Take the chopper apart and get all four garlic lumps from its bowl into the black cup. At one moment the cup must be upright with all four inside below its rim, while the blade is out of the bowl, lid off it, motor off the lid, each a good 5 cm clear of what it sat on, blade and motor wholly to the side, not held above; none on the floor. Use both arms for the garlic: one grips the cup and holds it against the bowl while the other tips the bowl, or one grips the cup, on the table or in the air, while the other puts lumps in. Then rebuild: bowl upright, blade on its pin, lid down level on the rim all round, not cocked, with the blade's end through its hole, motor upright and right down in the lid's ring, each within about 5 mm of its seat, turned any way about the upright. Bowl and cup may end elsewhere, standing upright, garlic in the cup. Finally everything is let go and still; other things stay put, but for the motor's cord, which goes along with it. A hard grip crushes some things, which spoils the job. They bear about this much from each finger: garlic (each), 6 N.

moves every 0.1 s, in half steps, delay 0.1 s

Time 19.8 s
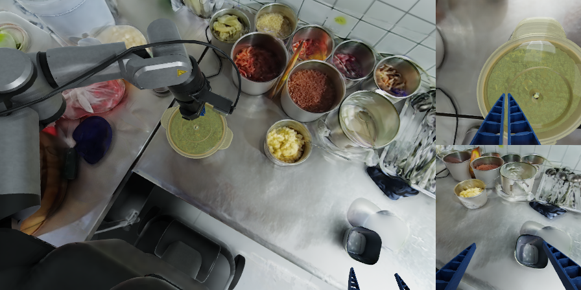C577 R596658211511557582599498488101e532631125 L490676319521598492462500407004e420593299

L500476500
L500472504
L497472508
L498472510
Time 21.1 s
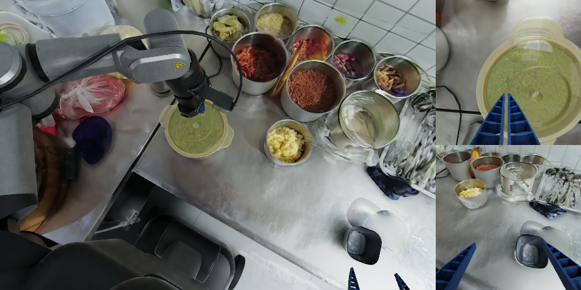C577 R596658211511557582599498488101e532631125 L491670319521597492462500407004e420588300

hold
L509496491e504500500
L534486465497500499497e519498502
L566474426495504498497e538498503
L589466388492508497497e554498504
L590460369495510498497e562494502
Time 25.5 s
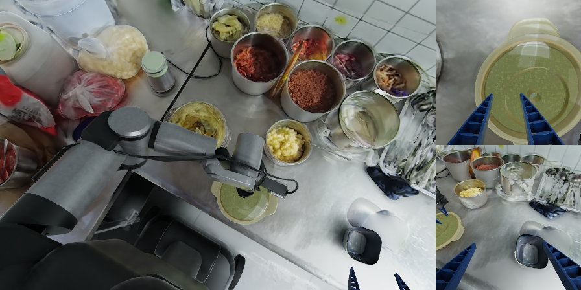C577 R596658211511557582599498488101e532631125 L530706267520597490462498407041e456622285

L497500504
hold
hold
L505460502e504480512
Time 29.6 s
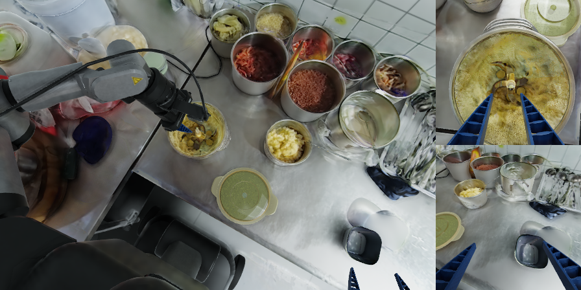C577 R596658211511557582599498488101e532631125 L485685309543589483463500407041e399603292

L511512490
L505500497
L505500497
L505500497
L505500497
L505500497
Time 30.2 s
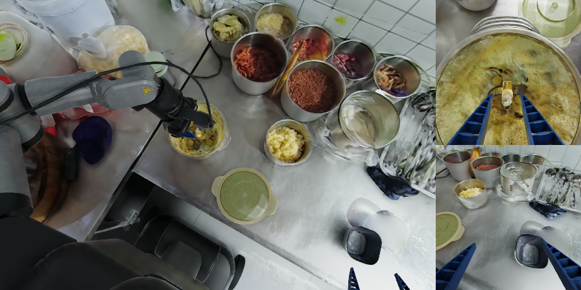C577 R596658211511557582599498488101e532631125 L486686308543589483462500407041e401606292

hold
hold
hold
L499500498500500500460
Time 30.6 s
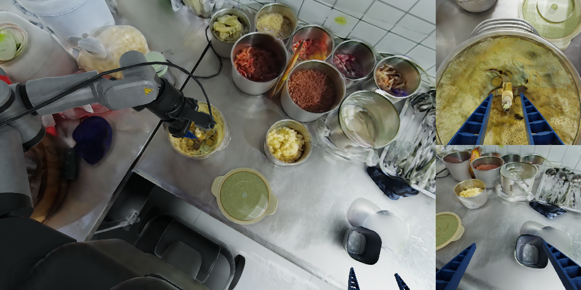C577 R596658211511557582599498488101e532631125 L487686308543588482462500407041e402606292

L499500498500500500460
L500500500500500500473
L498500501500500500487
L498500501500500500487
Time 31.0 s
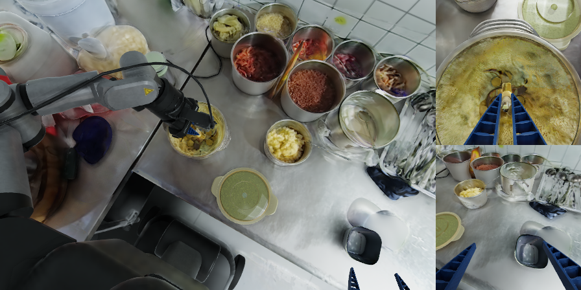C577 R596658211511557582599498488101e532631125 L487686307543588482462500407014e401606292

L498500501500500500487
L498490501
L498480501
L499472503
L500472504
L500482504
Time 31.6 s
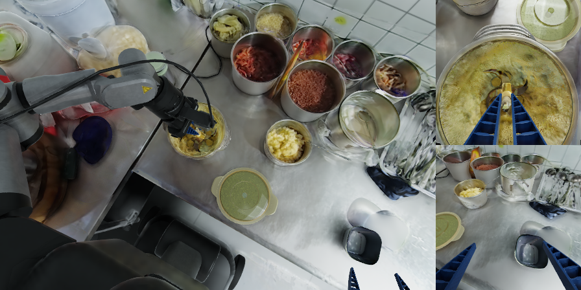C577 R596658211511557582599498488101e532631125 L487682307543588482462499407014e401605292

L498490505
L497494504
L497496504
L498496505
L498496505
L499496503
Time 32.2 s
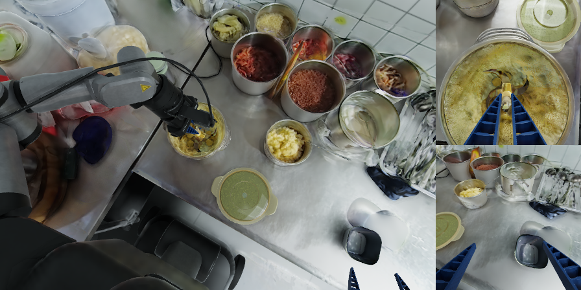C577 R596658211511557582599498488101e532631125 L487681307543588482462500407014e401604292

hold
hold
L504458507e497478504
L506364512499498498490e494432510
L506292508e488398508
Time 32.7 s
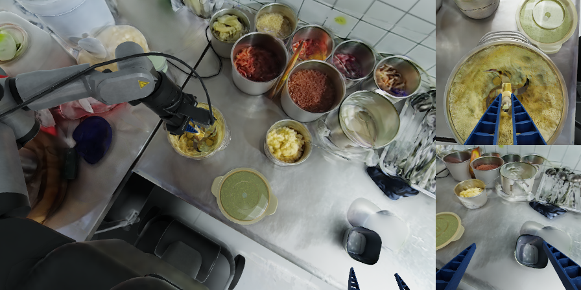C577 R596658211511557582599498488101e532631125 L487670307543588481463497407014e400599293

L500320500e489414501
L498418496e496460500
L499486498
hold
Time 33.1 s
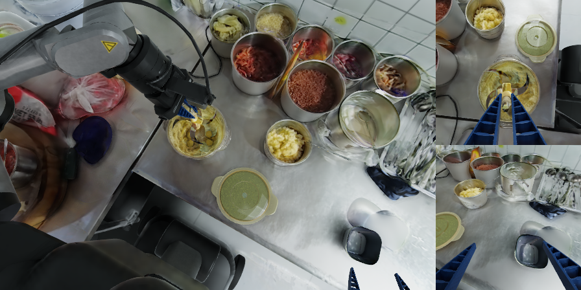C577 R596658211511557582599498488101e532631125 L487647308544588482463500407014e398587293

hold
hold
L487502505498498501490e492498497
L449502519494488501490e464490482
L397502537489474501490e432478458
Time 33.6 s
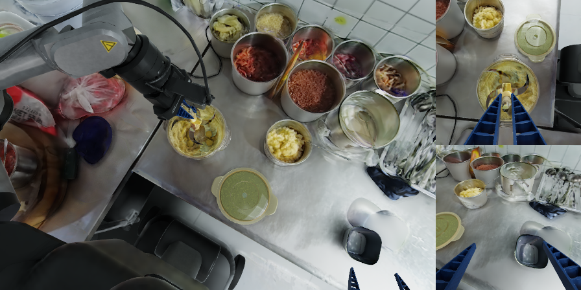C577 R596658211511557582599498488101e532631125 L483647309545588482465498406014e394585291

L360500547488464504490e414460441
L343492544490462507490e419440429
L346480538496464509490e436426427
L365472530500470509490e457422434
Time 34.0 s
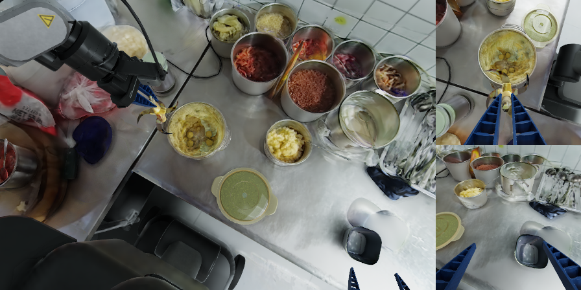C577 R596658211511557582599498488101e532631125 L454645317546588487490491401014e381576280

L396474521501478511490e479432450
L438484511500486509490e493456472
L476492506502496504490e498484487
L495498503
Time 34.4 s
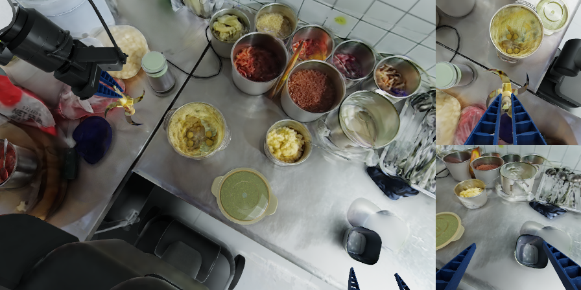C577 R596658211511557582599498488101e532631125 L440641320542590493500492400014e377566272

hold
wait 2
L498522514501496497490e499514507
L496580549503490489490e501548524
L483658576504484487490e506592542
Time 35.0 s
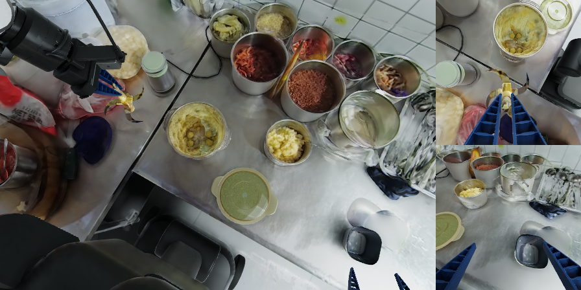C577 R596658211511557582599498488101e532631125 L439646326546589497503495400014e377570274

L462712571505480493490e510614542
L452710542505484502490e514608531
L462650513503490505490e511576517
L483568497e505536506
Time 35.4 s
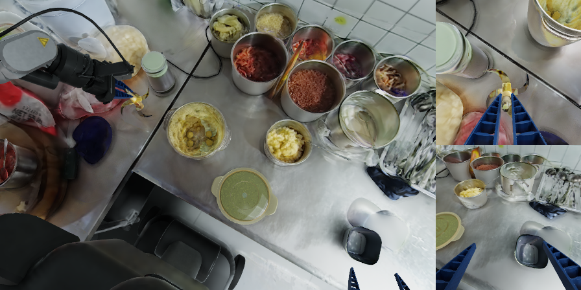C577 R596658211511557582599498488101e532631125 L430684337546588507514500401014e379586279

L499516498
L504504500
L505504497
L506504495
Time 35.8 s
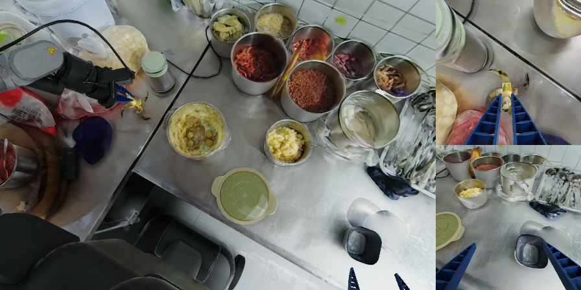C577 R596658211511557582599498488101e532631125 L430685337546588507514501401014e379589280

L506504495
L505504497
hold
hold
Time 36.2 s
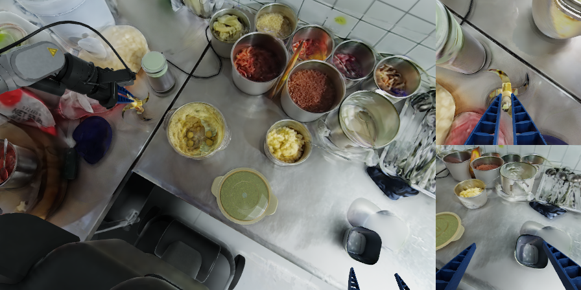C577 R596658211511557582599498488101e532631125 L430686336546588507514500401014e379589280

hold
L500500500500500500529
L500500500500500500529
L500500500500500500522
hold
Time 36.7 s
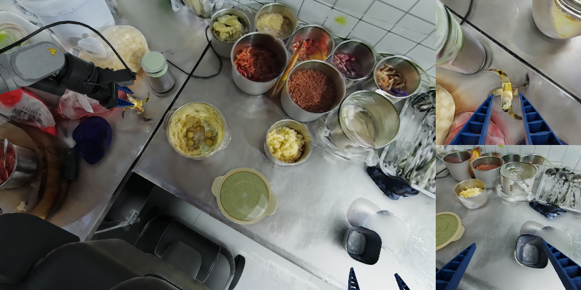C577 R596658211511557582599498488101e532631125 L430686336546588507514500401041e379589280

hold
hold
L501468502e496480497
L501410502e492442488
L495390507e489430483
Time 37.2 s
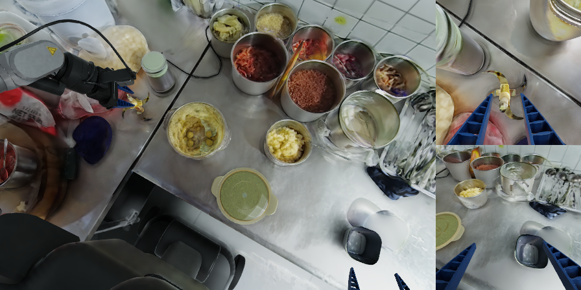C577 R596658211511557582599498488101e532631125 L431679335547588505514498401041e379587279

L495438507e495460489
L496486500
L495498498
L494496501
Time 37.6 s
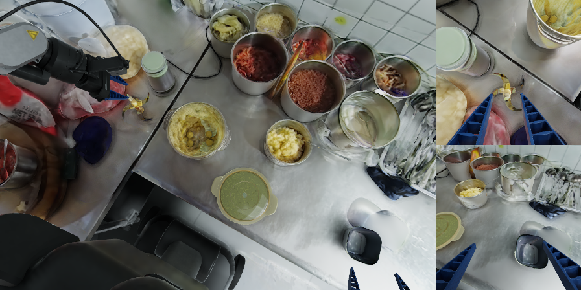C577 R596658211511557582599498488101e532631125 L431671336547588506514500401041e378580278

L494498501
L494498501
L496498500
hold
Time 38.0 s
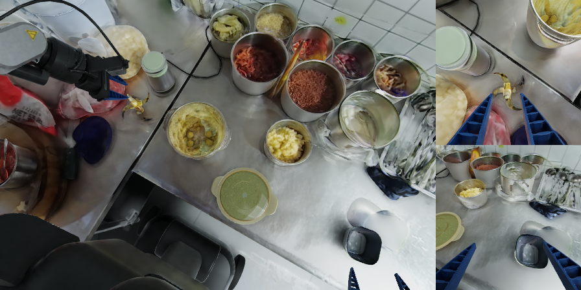C577 R596658211511557582599498488101e532631125 L431671336547588507514500401041e378580278

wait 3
R503502501e502498499
R510506506498502501500e509494495
R520512512498506501500e517486494
R527520518497510504500e524480490
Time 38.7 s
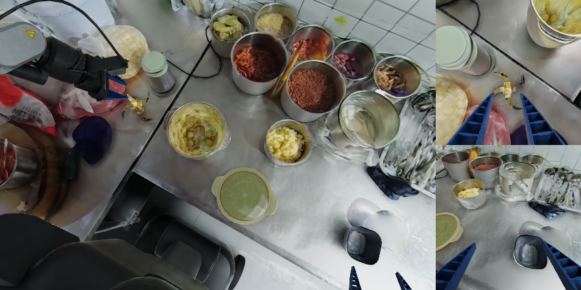C577 R599658213513557581599498486101e534629124 L431671336546588507514500401041e378580277

R531530520496510505500e532472488
R533536521495510503500e540466486
R535544520493512504500e543460487
R531552518492514502500e546456488
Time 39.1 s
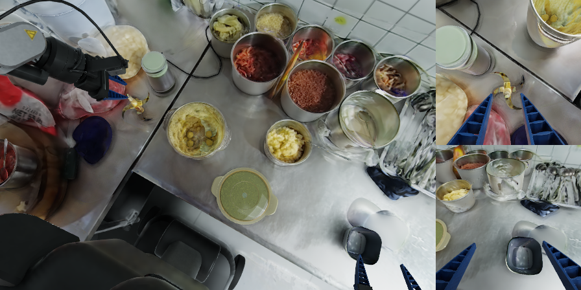C577 R606665217519559578597500477101e542623122 L431671336546588507514500401041e378580277

R528558515491512500500e548452489
R522564507491510500500e551448494
R520564499493510499500e550446497
R511566490493508499500e550446501
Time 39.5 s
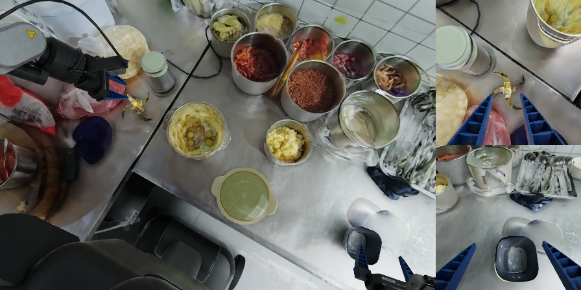C577 R613676220527562574594498467101e552613121 L431671336546588507514500401041e378580277

R504564482492506497500e550444506
R499560476492502497500e547446509
R492554471492500497500e545448513
R489546465495498498500e539452516
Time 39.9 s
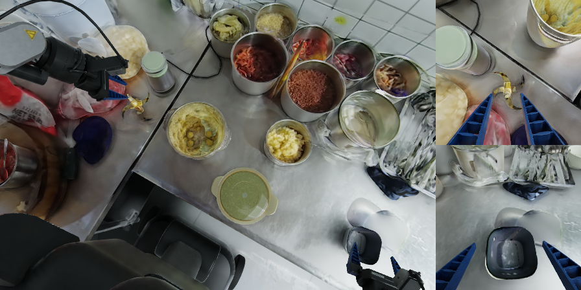C577 R614686216531564571593495463101e561603123 L431671336546588507514500401041e378580277

R484538463496494497500e535456516
R481534463495494498500e525466514
R485526465496496502500e523470515
R486518469e521472514
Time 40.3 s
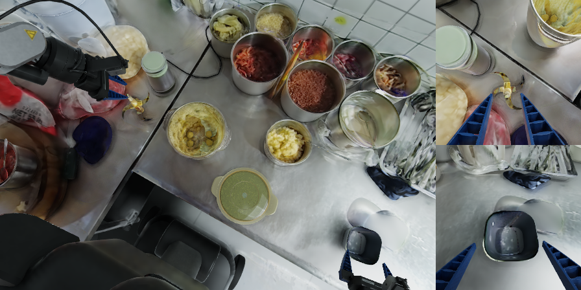C577 R611692211529564571594494467101e568595125 L431671336546588507514500401041e378580277

R489512474497496499500e514480511
R492508484e508488507
R496504493e504496503
R498502496
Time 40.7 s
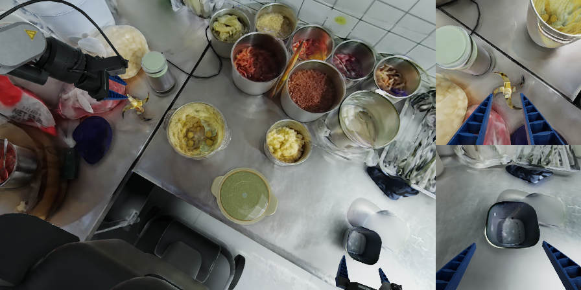C577 R609694207528565571595493468101e570592127 L431671336546588507514500401041e378580277

hold
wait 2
R501502497e504500503
R503508496503502501500e504504503
R505514493507506501500e502514504
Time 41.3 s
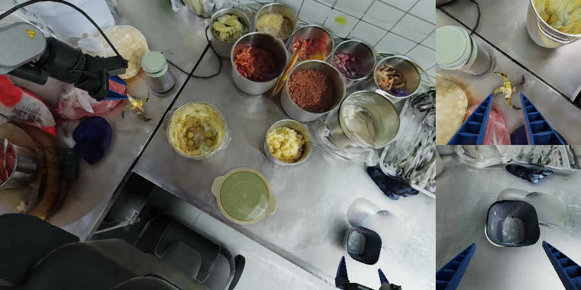C577 R610694207529564571594494468101e570592128 L431671336546588507514500401041e378580277

R508518489509508500500e502520504
R507524483512510501500e501526506
R504528482513512500500e502530508
R501530479513510500500e504534512
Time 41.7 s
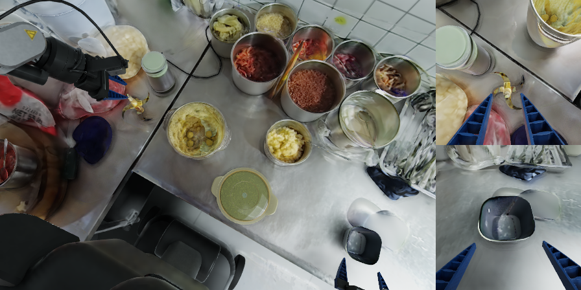C577 R611699203534558574592496461101e571597129 L431671336546588507514500401041e378580277

R499528480515508499500e505536513
R496526479514506497500e505538515
R491524482514504497500e505536518
R491518487514500497500e506536520
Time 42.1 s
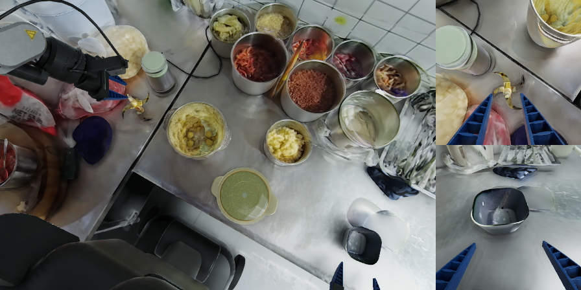C577 R611703199539549578590499456101e572603132 L431671336546588507514500401041e378580277

R488512490513498495500e506532521
R487506493512494494500e507528523
R487502496512492496500e506526521
R488498499509492495500e507520519
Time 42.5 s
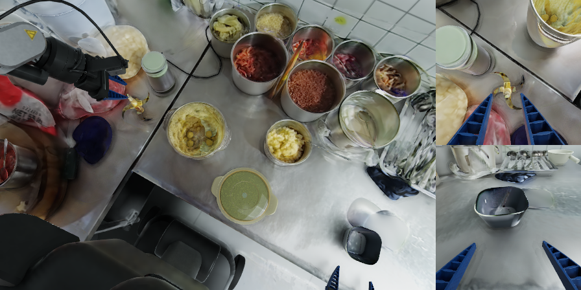C577 R608704196538540583591500458101e573609135 L431671336546588507514500401041e378580277

R490496503509492495500e506516517
R493496504507494496500e505514513
R496496505e504506507
R497498504e502502504
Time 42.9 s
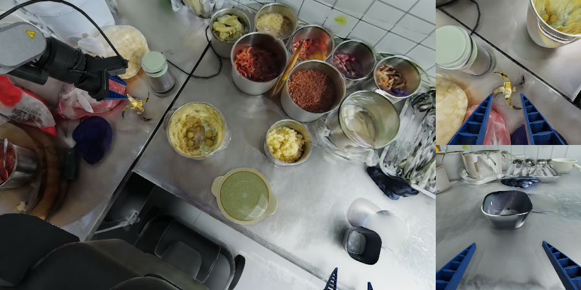C577 R607704196536536586592500462101e574612138 L431671336546588507514500401041e378580277

hold
hold
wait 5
R512508528e504510512
R537524586e511528535
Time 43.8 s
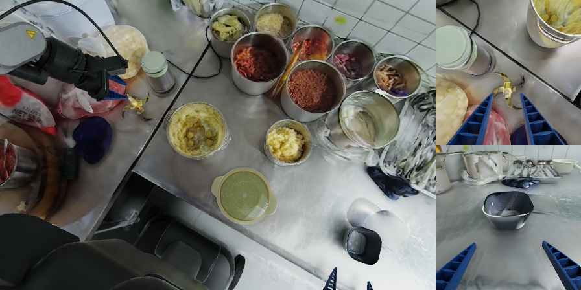C577 R608704198536536586593500462101e575613140 L431671336546588507514500401041e378580277

R555528638e515540555
R548512630e515534551
R525498566e506516526
R505500515
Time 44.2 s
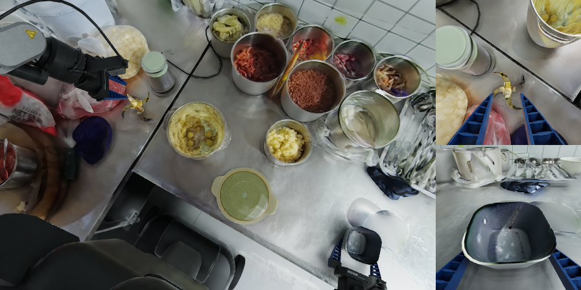C577 R616707219536535587593500462101e577618147 L431671336546588507514500401041e378580277

hold
hold
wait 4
R500500500500498500460
R500500500500498500460
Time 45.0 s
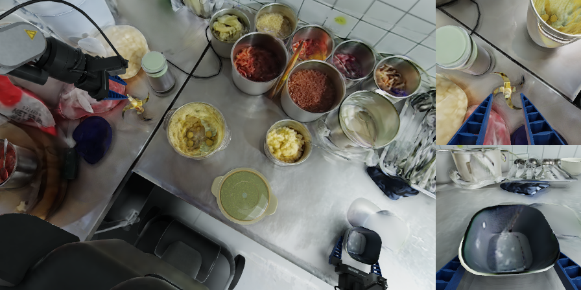C577 R616708219535536587593500462089e577618147 L431671336546588507514500401041e378580277

R500500500500500500460
R500500500500500500460
R500500500500500500460
hold
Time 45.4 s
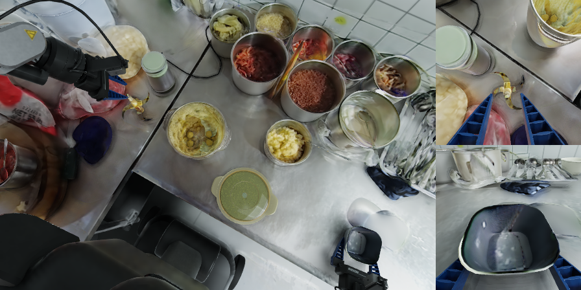C577 R616708219535536587593500462089e577617147 L431671336546588507514500401041e378580277

R500488500
R500476500
R502470499
R504478498
R504490498
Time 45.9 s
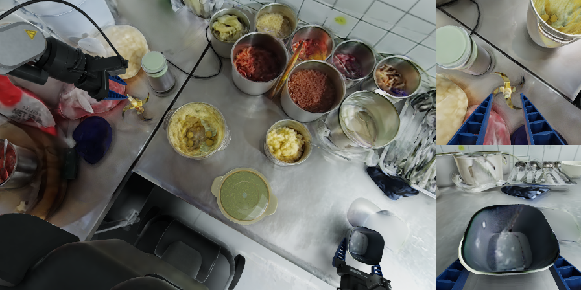C577 R615703219535535587593500463089e578614146 L431671336546588507514500401041e378580277

R504496498
hold
hold
hold
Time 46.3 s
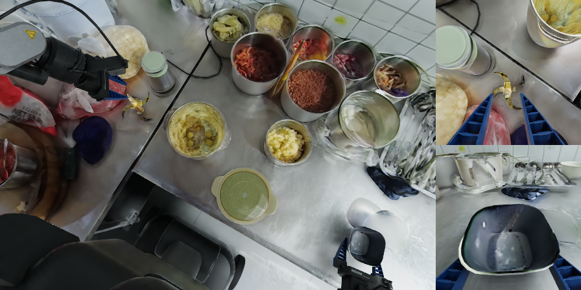C577 R616703219535536587593500463089e579613146 L431671336546588507514500401041e378580278

hold
L528506497496496493500e505510506
L597514489487486475500e514526520
L675522474476476458500e531544534
L705520458469472453500e542548544
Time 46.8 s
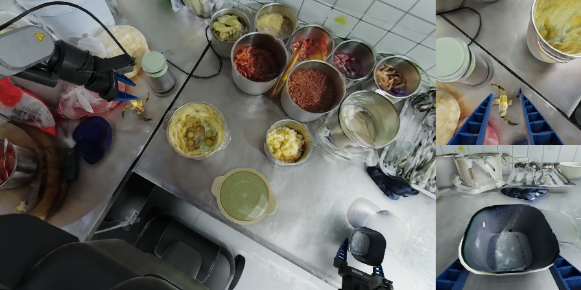C577 R616703219535536587593500462089e579613146 L453673334563578505527485405041e382584282

L681512455469476462500e546538542
L620508466477484478500e537524528
L553502484489496492500e519512515
L515500495
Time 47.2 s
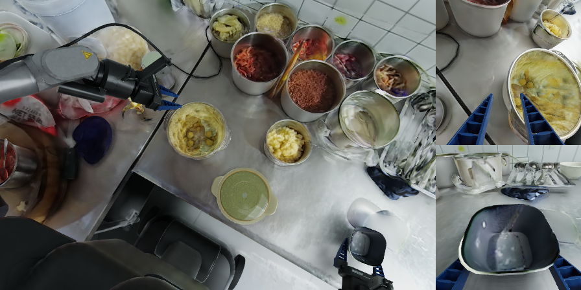C577 R616703219535536587593500462089e579613146 L473675328572569502533468411041e387589286

L506500499
L509500495
L509500495
L508500498
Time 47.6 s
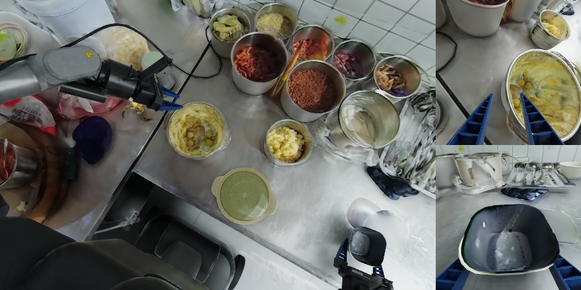C577 R616703219535536587593500462089e579613146 L473675328572569502533468411041e387589287

L504500500
hold
hold
hold
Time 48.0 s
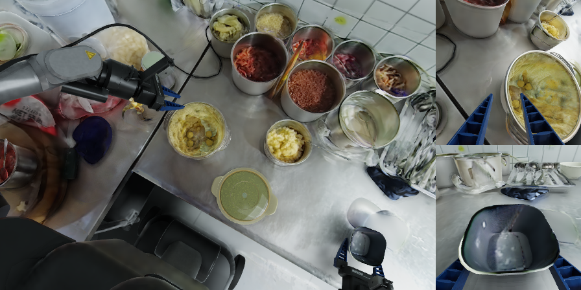C577 R616703219535536587593500462089e579613146 L474675328572569502533468411041e389591288

hold
L516516501e510512506
L549548504e536538522
L577574501e558558531
L567562495e552548523
L531528495e525520510
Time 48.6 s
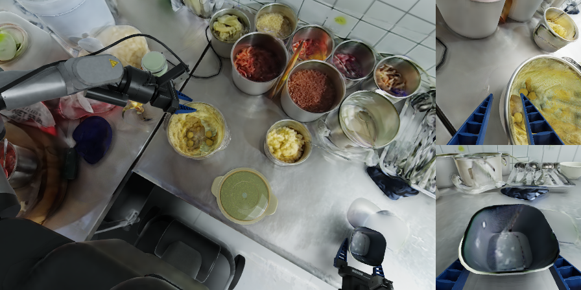C577 R616703219535536587593500462089e579613146 L486686328573569501532468411041e395597291

L505506502
L497500504
hold
hold
L498500501500498500460
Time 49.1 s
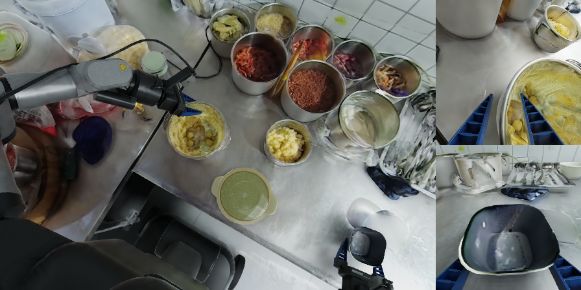C577 R616703219535536587593500462089e579613146 L486687328573569502532468411041e397599292

L498500501500498500460
L498500501500500500473
L496500502501500502491
L497500504500500500491
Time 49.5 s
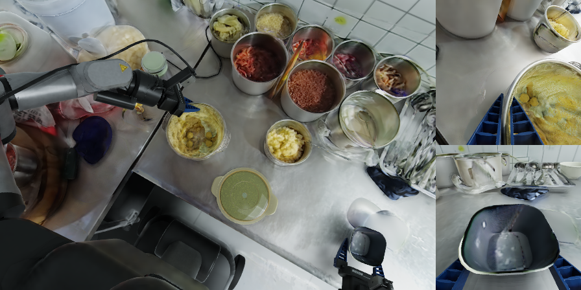C577 R616703219535536587593500462089e579613146 L487687328572569502533468411009e397599292

L498500501502500499491
L499492503
L500484500
L501478502
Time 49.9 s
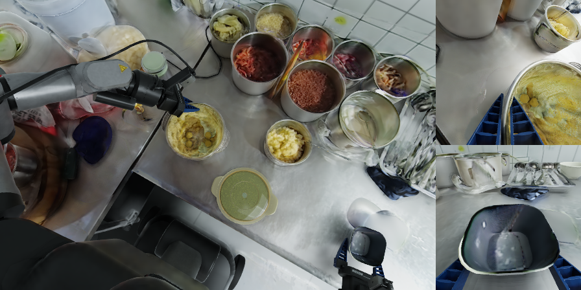C577 R616703219535536587593500462089e579613146 L486686328572569502533468411009e397598292

L504476503
L504484503
L504490503
L501494502
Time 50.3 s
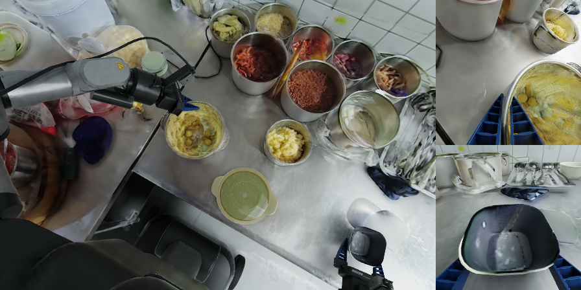C577 R616703219535536587593500462089e579613146 L486684328572569502533469411009e396597292

L502494504
L504494503
L504494503
L504494503
L503496501
hold
L502478504e498486501
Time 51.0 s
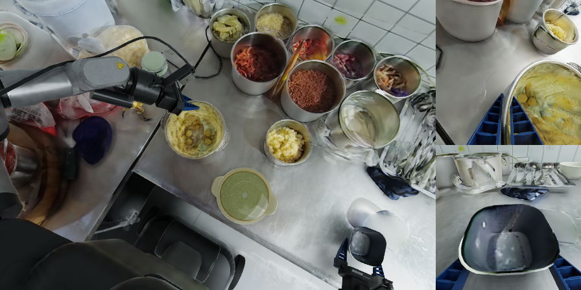C577 R616703219535536587593500462089e579613146 L486684328573569502532469411009e396594291

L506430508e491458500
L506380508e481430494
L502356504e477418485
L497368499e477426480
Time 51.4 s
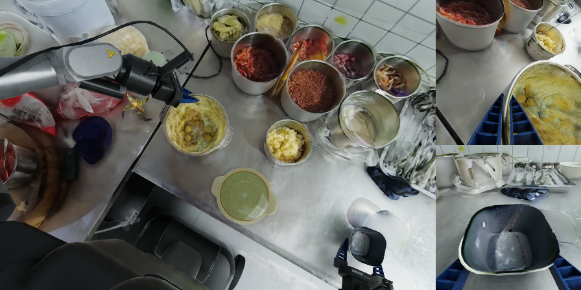C577 R616703219535536587593500462089e579613146 L487662329573568502533467412003e393586290

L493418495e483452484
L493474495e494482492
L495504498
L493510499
